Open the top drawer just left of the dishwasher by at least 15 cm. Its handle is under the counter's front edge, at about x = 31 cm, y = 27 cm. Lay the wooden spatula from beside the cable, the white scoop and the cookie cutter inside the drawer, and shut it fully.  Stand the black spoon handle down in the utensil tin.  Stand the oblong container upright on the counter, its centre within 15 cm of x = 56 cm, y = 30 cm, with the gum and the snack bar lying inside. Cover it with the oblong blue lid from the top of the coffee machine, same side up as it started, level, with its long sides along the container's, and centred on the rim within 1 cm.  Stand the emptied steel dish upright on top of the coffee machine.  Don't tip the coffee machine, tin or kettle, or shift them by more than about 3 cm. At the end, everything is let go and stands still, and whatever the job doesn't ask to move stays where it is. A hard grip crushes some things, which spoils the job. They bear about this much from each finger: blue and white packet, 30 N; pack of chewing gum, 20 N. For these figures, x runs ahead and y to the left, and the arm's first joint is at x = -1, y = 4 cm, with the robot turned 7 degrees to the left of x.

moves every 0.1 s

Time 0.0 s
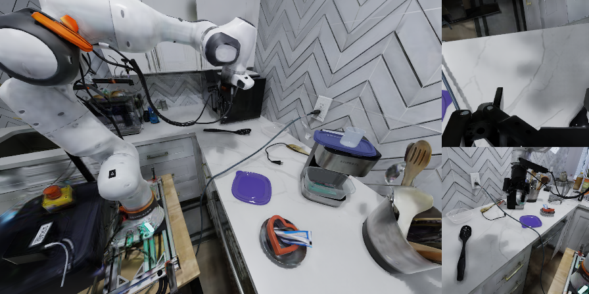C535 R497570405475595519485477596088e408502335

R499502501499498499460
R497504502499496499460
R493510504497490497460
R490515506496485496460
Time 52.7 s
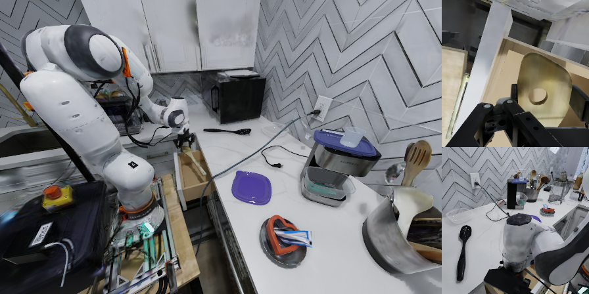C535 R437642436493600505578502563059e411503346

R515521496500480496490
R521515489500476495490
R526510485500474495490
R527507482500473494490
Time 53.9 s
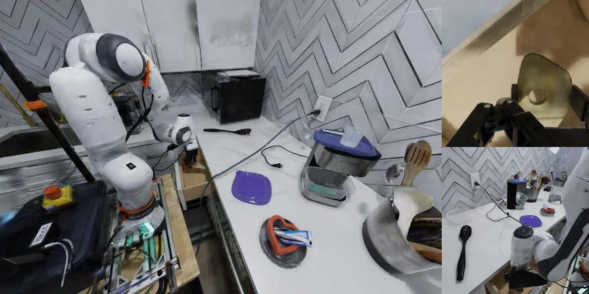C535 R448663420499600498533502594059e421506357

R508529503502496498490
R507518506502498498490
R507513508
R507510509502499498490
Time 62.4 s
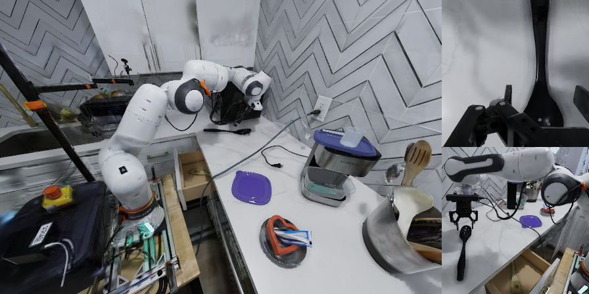C535 R521610468456589514518494598070e460538381

R508496503503501501500
R508496502503501501500
R506497501
R504499501
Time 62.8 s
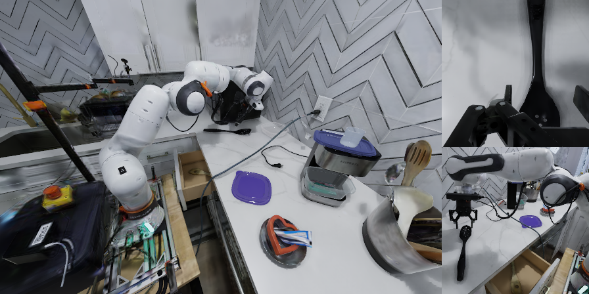C535 R523609468455588516519492598070e461539380

R502500501
hold
hold
hold
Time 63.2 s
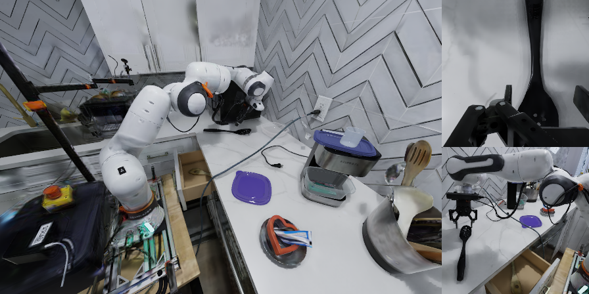C535 R523609468455588517520491598070e462539380

hold
hold
hold
R497504500499500500474
R495507502498500500474
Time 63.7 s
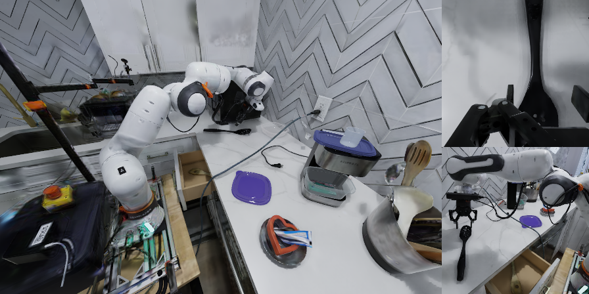C535 R523609468455588517519491598066e462539380

R490517505496499500478
R485526508494498500487
R482533509493498500500
R483535508492499499500
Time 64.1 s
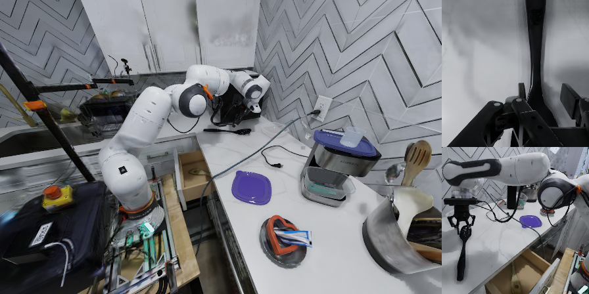C535 R518615471452587513517494598044e462542383

R489529505493500498500
R494525503494501497500
R497521501496502497500
R498519499496502496500
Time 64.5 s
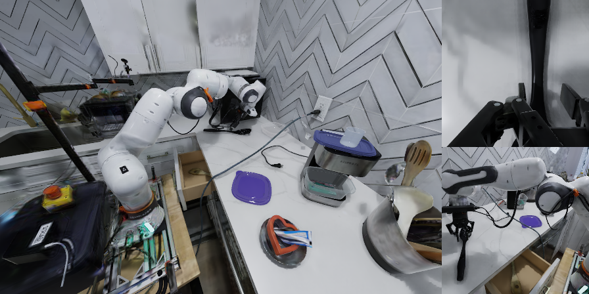C535 R514621473451586510515498599044e461544385

R499515498497502496500
R499514498497502496500
R498513498497502496500
R498513497497502496500
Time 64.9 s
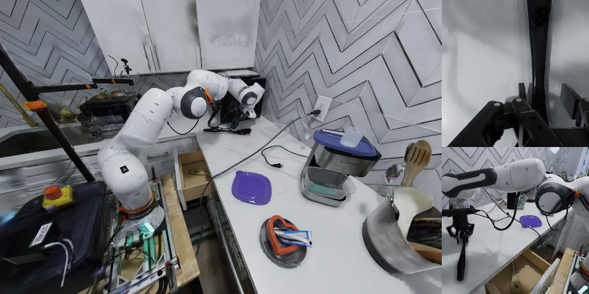C535 R513625474451587509516498599044e461544386

R498513497497501496500
R498510496497501496500
R499509496498501496500
R499509496498501496500
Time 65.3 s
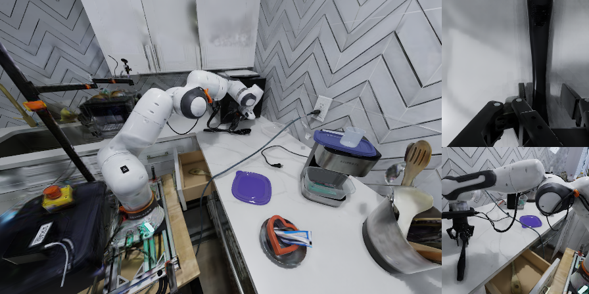C535 R512627474451587509516499599044e460544386

R500508495498501496500
R500505495498501497500
R500504495498501497500
R500503496498501497500
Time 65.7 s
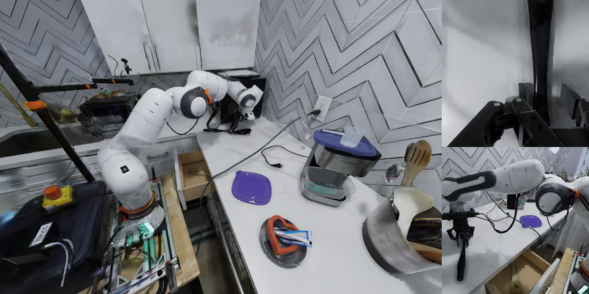C535 R512628474451587509516499599044e460544386

R501503496498501497500
R501502496498501497500
R500502496498501497500
R499500496498501497500
R498498497
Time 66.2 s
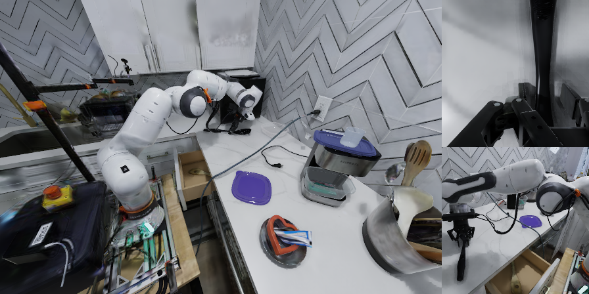C535 R512629474453588508516500599044e460543386

R498497498
R499498498
hold
hold
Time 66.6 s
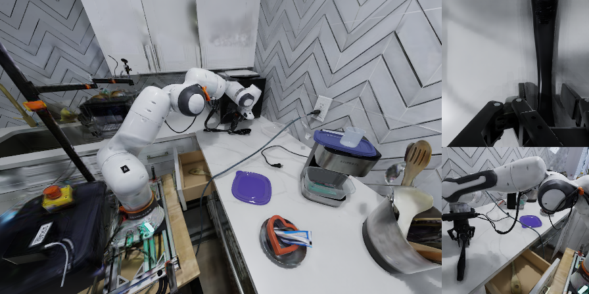C535 R512628473454589507517500599044e459542386

R501502500
R502501501
R502500501
R502500501
R502500501
R502500501
R502500501
R502500501
R502500501
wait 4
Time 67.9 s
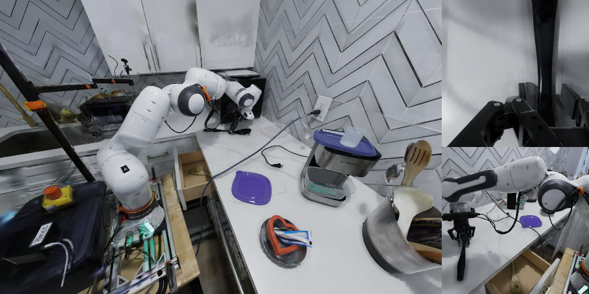C535 R512628473454589508517500599044e459542386

R500502501500500501460
R500502501500500501460
R499501500500500501460
R499500500500500501469
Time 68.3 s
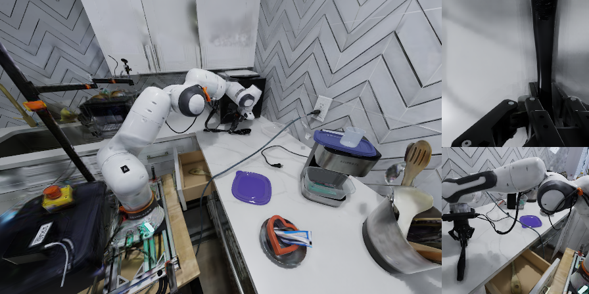C535 R512629473454589508517500599018e459542386

R498499500500500501478
R498498500500500501485
R498498500500500501485
R498498500501500501485
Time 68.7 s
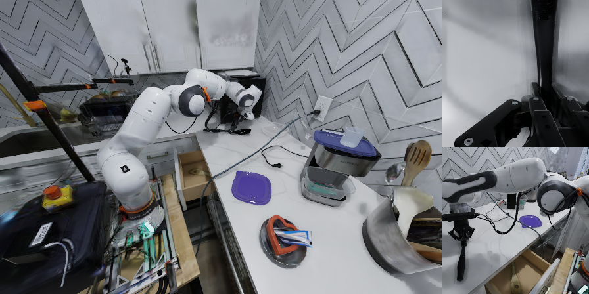C535 R512629473454589507517501599015e459542386

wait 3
R498499501
R498499501
hold
hold
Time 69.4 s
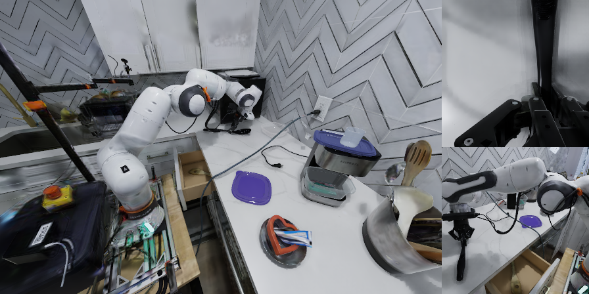C535 R512629473454588508517500598015e459542386

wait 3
R500495498
R500490497
R501476492
R502464488499500499490
R505453476499499497490
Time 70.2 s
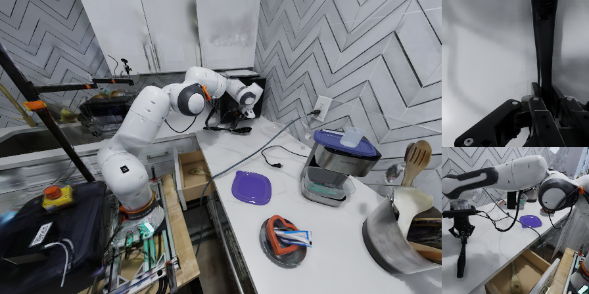C535 R512625472453588508517500599015e459541385

R508448466499499495490
R511450449498499493490
R512455436496499491490
R511459427496499490490
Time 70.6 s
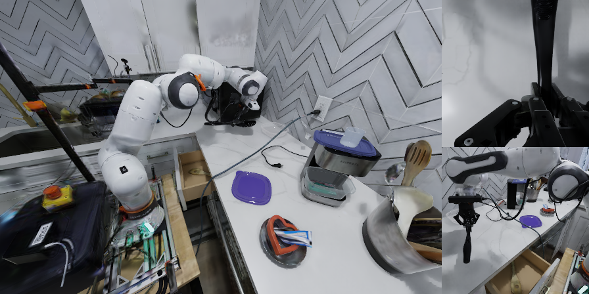C535 R517608461458590509517498599015e455530377

R509461423496499489490
R508462423496499489490
R509462424496499488490
R510463426497499488490
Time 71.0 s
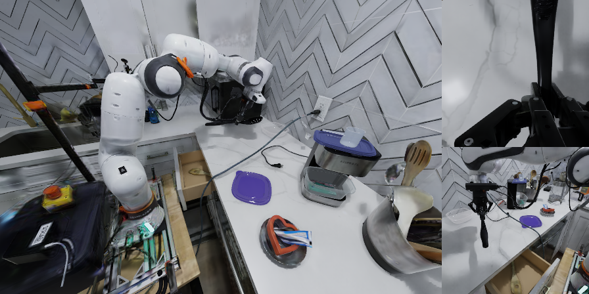C535 R521597443464593507516499599015e449519368

R511464427497498487490
R511465428498498487490
R512465428498498487490
R512465429498499487490
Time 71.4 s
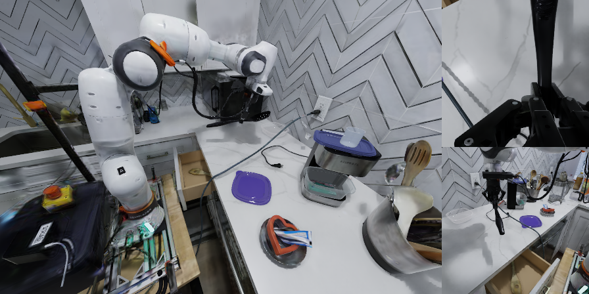C535 R525583420475597504515499599015e439510356

R513465429498499487490
R514465430498499487490
R515466430497498487490
R516471438497498488490
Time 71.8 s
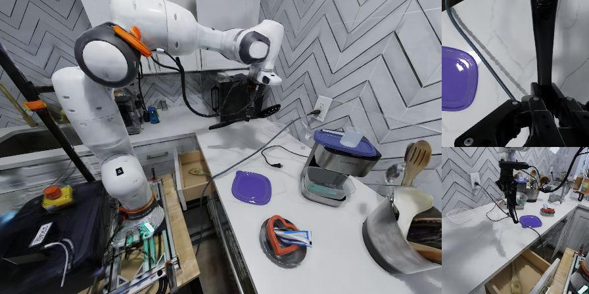C535 R529573402483599503515499599015e432506347

R517476446497499488490
R518480453498499489490
R515488467498499491490
R518489467498498491490
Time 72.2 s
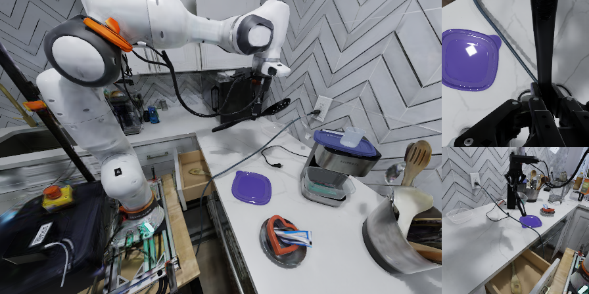C535 R533565387492600503514498599015e426504341

R522488465497498490490
R526485460497499488490
R521488467497499490490
R521487465497499490490
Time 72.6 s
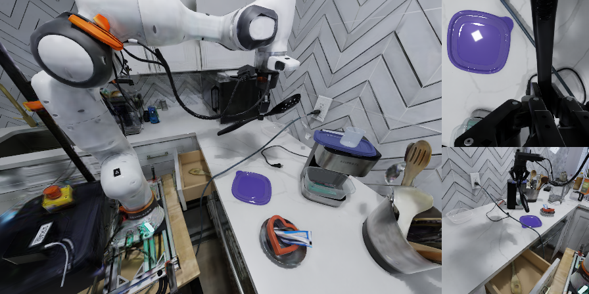C535 R538561378500600502514498599015e425504339

R522486464497499489490
R526484459497499488490
R521487467497499490490
R521486466497499490490
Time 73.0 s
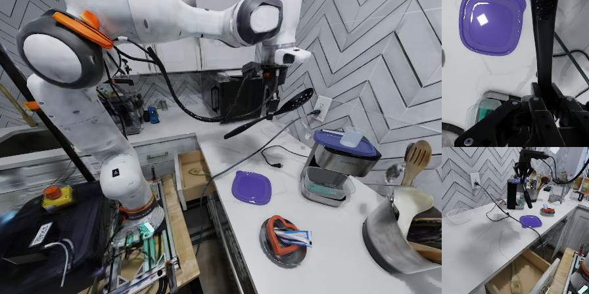C535 R543557370507600501514498599015e423503337

R523485464497498489490
R526483460496498488490
R521487466497499490490
R521486466497499490490
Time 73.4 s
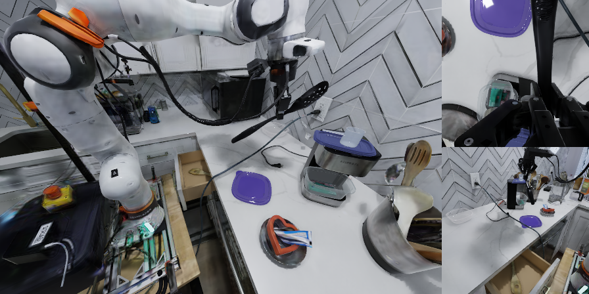C535 R549552359516599500514498599015e422503335

R523485464497499490490
R526482460496499489490
R521486466496499491490
R523484466496499490490
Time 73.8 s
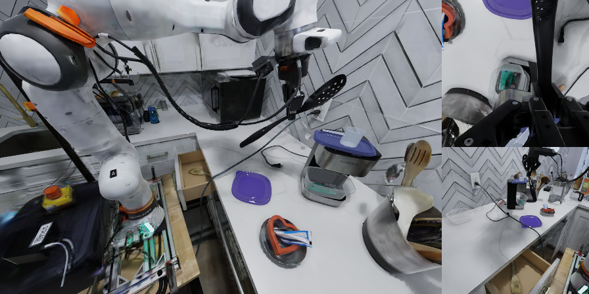C535 R555548350523597500513497599015e421503334

R525481464496498489490
R528479460496499488490
R523482466496499491490
R524482466496499490490
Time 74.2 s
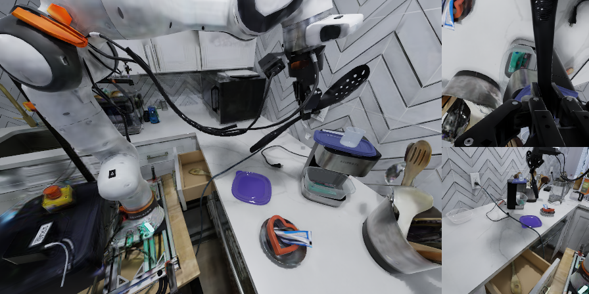C535 R560544341531595499513497599015e421503333

R528480466496499489490
R532479462495499488490
R526483469496499491490
R531484470496499490490
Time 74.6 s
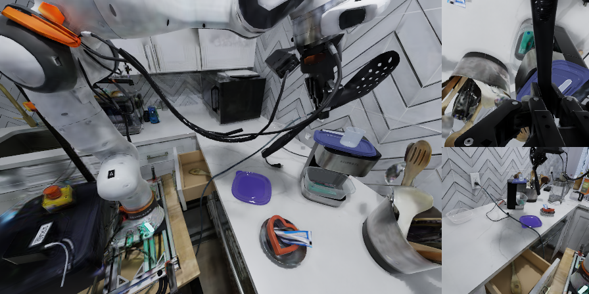C535 R565539331539592498512497599015e421503332

R537483472496499489490
R544482469497499487490
R537487476497499490490
R539487476497499489490
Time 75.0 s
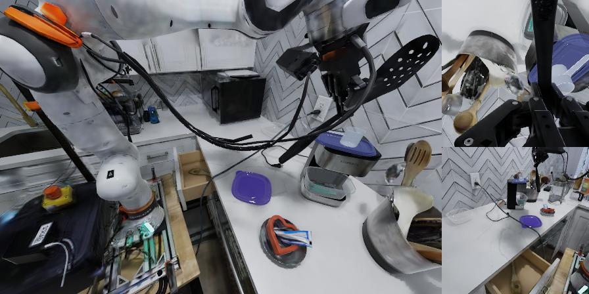C535 R573535324548587496512498599015e423503332

R543485477497499488490
R548482474498499486490
R540486478497500489490
R541486476497500489490
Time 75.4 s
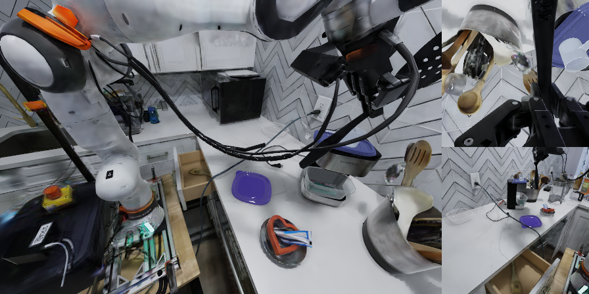C535 R582532318557582497511496599015e428504333

R544484476497499488490
R548481473497499486490
R540485476496500489490
R541485475496500488490
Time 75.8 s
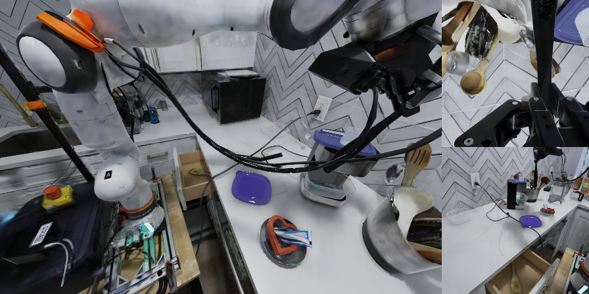C535 R592529312566575497510495599015e434506334

R544483475496500487490
R548480472496500486490
R539484476496500489490
R541484476495500488490
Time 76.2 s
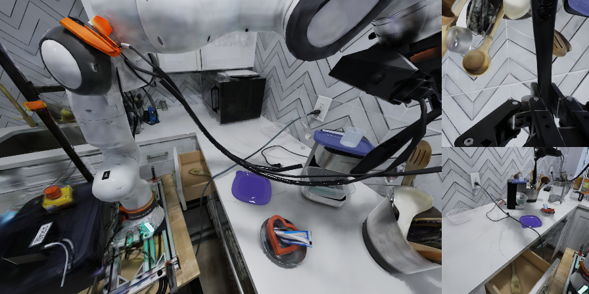C535 R601525306573568497509494599015e440508335

R545483475495500487490
R549481473496500485490
R554483473496501485490
R557486475495501484490
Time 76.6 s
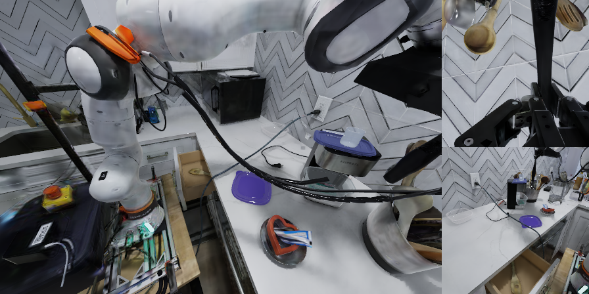C535 R610522300580560498508493599015e448511335

R555488480495501485490
R557493484495501485490
R558495488495501485490
R550496490496501487490
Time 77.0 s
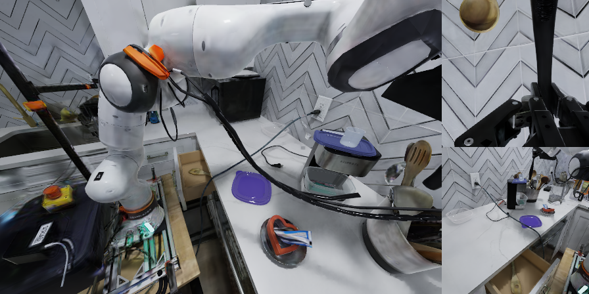C535 R625522295588548497507494600015e460519334

R547502492496501489490
R545506493496501491490
R537512494496501494490
R531519495496501496490
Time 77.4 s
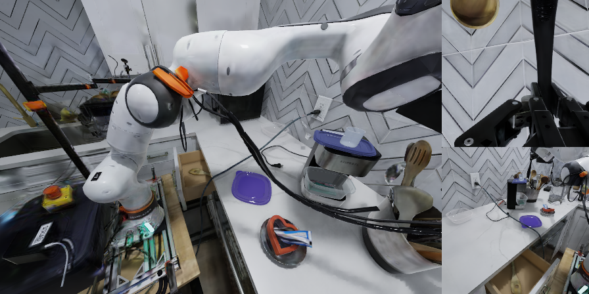C535 R634527294589545496507494600015e469527332

R524523497497501498490
R520524498497500500490
R516524498498500500490
R514523498498500500490
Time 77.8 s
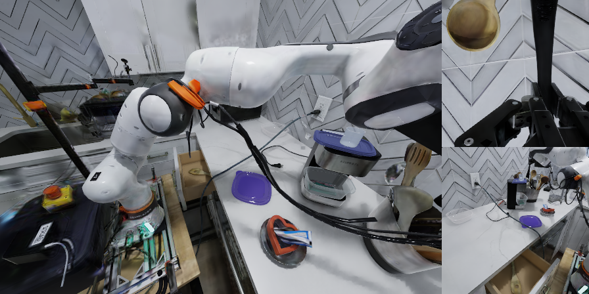C535 R638538294588547496508495600015e473532332

R512523499498500500490
R511522499498500500490
R511521499498500500490
R511521499497500500490
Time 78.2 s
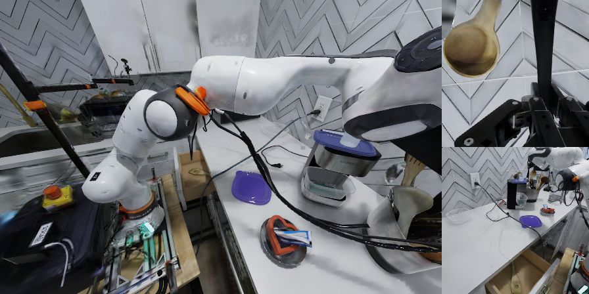C535 R640547294586551496508494600015e475535332

R510513498497500499490
R510510498497500499490
R511508498497500499490
R511507498
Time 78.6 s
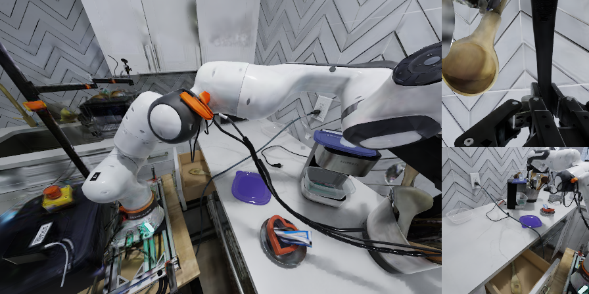C535 R641552294585553496508494600015e476536332

R510503498497500498490
R510503498498501499490
R510502497
R510503498
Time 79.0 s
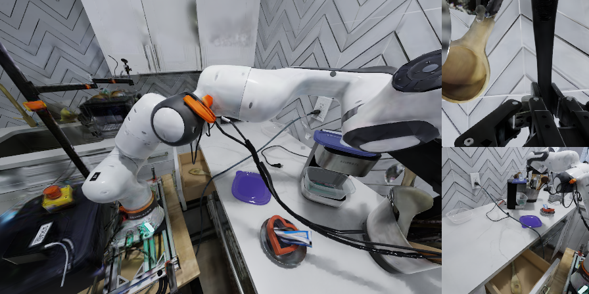C535 R642554294585553496508495600015e478538331

R510504498498501500490
R510504497
R509504497
R508501497
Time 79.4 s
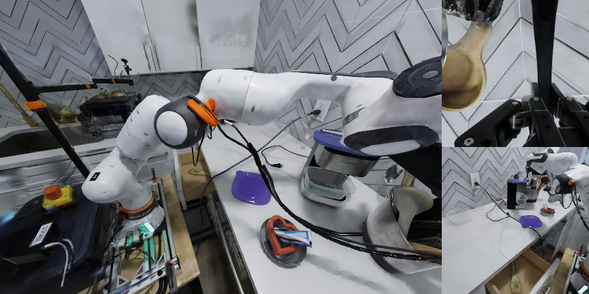C535 R643557294584554496508494600015e479540331

R507499498
R506497498
R506496498
R505496498
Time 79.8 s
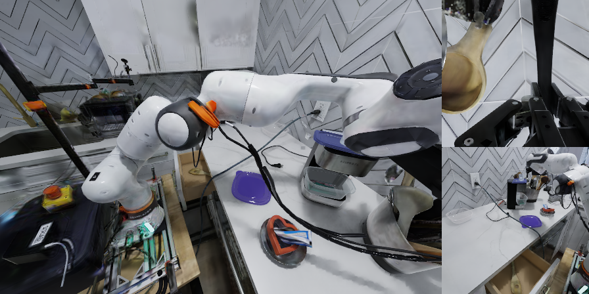C535 R644557294584554496508494600015e479541331

R505496498
R504498498
R502499498
R501500498
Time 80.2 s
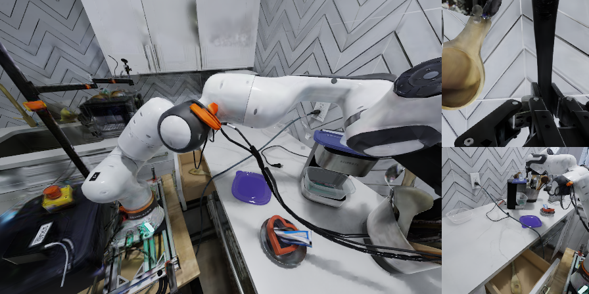C535 R645556294585553495508496600015e480542331

R500500498
R499500498
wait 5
R499503500
R499506500
R499508500
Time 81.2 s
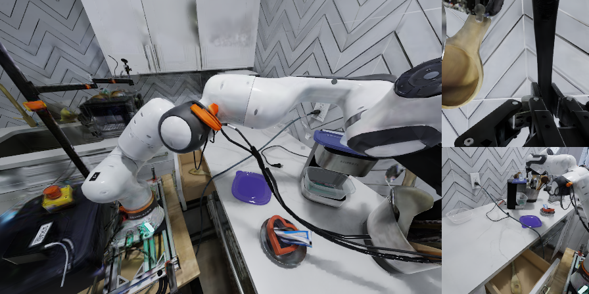C535 R645557293585553495509496600015e481543330

R498511500
R498512501
R498513502
R498514503
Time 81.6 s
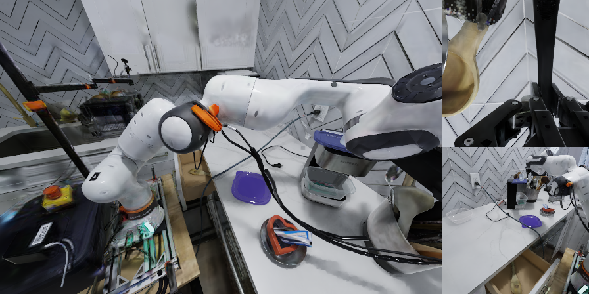C535 R645558293584553494509496599015e481543330

R498514503
R500500500500500500490
R500500500
hold
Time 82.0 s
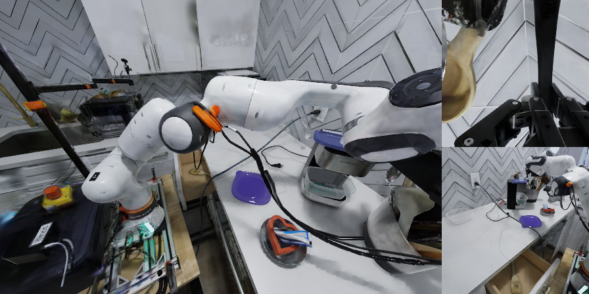C535 R645560293584553494510496599015e481543331

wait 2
R500498501
R501496501
R502492501
R503489502499499500490
R503490503
R503492503
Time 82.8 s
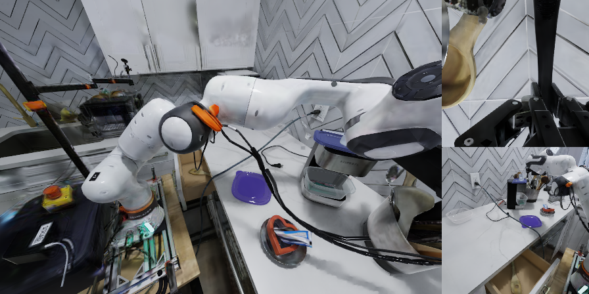C535 R645557293585553493509497600015e481543330

R503496503
R503499503
R502501503
R502501502
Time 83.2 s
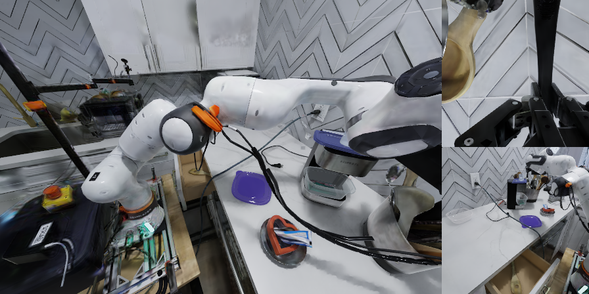C535 R646556293585553493509498600015e481544330

R502501502
R501501502
R501500502
hold
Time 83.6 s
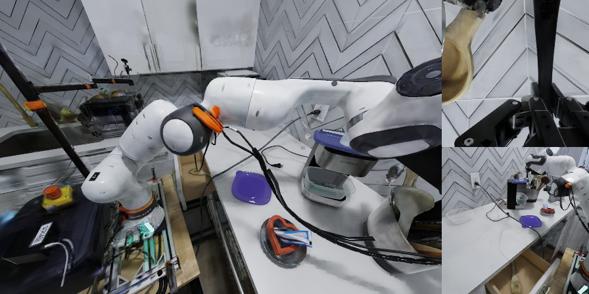C535 R646556293584553494509497600015e481544330

hold
R500503501
R499506500
R499508500
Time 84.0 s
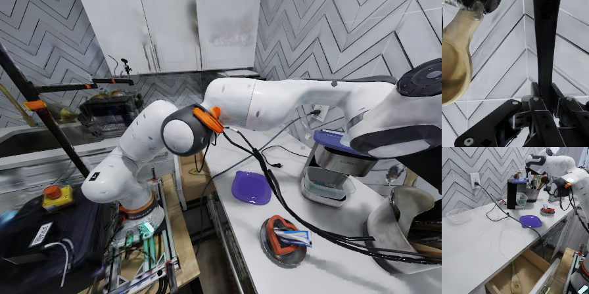C535 R646557293584554494509497600015e482545330

R499509500
R498510501
R498511501
R498512501
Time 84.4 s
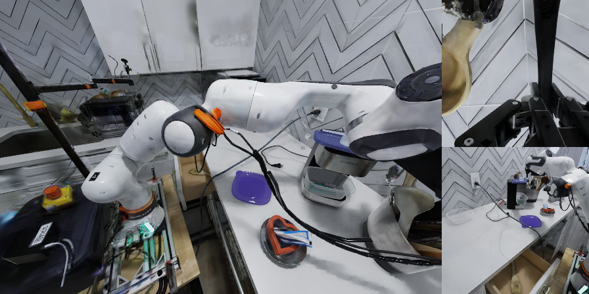C535 R646559293584554494509497600015e482545330

R498512501
R497512501
R497512501
R496513501
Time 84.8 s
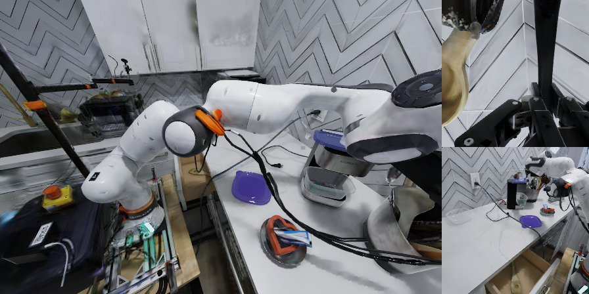C535 R646562293584555494510496599015e482545330

R496513500
R496514500
R495514500
R495514500
